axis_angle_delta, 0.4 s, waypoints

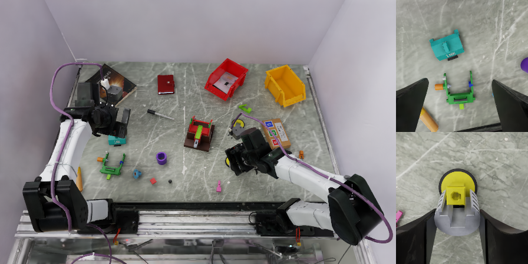R 219 -156 39, 48 33 -82, 56 -83 -1, 56. L 295 303 150, 55 -14 -83, -25 -97 0, 90. Camera -200 28 953, 52 -3 -85, 0 -100 3

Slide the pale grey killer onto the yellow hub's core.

right position: 0.5 0.5 0.2; rotation: -0.55 0.83 -0.06 19.4; gripper: 1.4
left position: 0.0 0.0 0.0; gripper: 9.0
